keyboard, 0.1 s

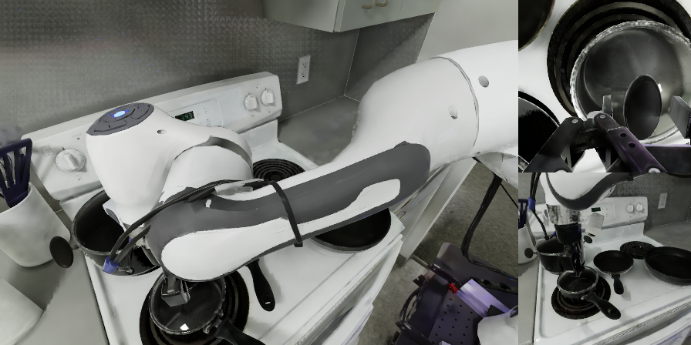R -144 467 232, 0 100 -1, 21 -1 -98, 59. Camera 589, 0 64 76, 100 0 0

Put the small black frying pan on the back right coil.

> r3
